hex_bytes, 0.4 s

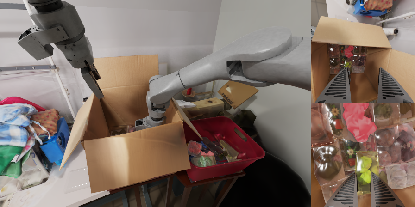R -1 575 470, -2 99 17, -5 -17 98, 37. L -205 189 417, 5 91 40, -35 -36 86, 86. Base. Camera 662, 0 53 84, 100 -1 0

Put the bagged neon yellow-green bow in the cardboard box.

80980F80C7FA8057FCB6A800800800800800800462800800800
